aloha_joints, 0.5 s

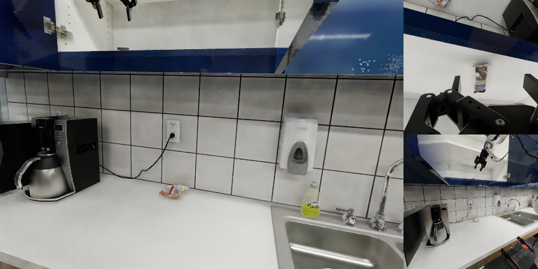R joints -17 -25 20 -100 19 111 -20, 521 126 734, 55 20 -81, -33 94 0, 88. Camera -86 -348 483, 95 25 -17, 26 -96 5
[-0.298, -0.443, 0.347, -1.748, 0.329, 1.940, -0.348, 0.99]

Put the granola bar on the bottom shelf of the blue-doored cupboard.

[-0.290, -0.479, 0.326, -1.782, 0.343, 1.920, -0.363, 1.00]
